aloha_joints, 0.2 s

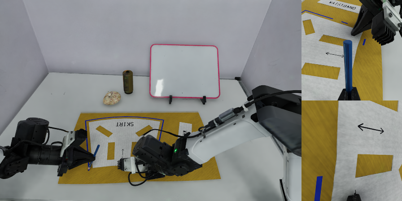R joints 72 114 59 -2 26 -36, 204 -5 16, 57 33 -75, 78 6 62, 0. L joints -28 77 10 30 44 25, 182 173 72, 18 -88 -43, -98 -21 2, 6. Camera -178 16 620, 76 -6 -65, -5 -100 4
[-0.490, 1.338, 0.172, 0.532, 0.764, 0.443, 0.06, 1.262, 1.990, 1.026, -0.030, 0.457, -0.626, 0.00]

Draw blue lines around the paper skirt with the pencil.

[-0.487, 1.223, 0.149, 0.409, 0.847, 0.487, 0.00, 1.263, 1.993, 1.021, -0.045, 0.445, -0.628, 0.00]
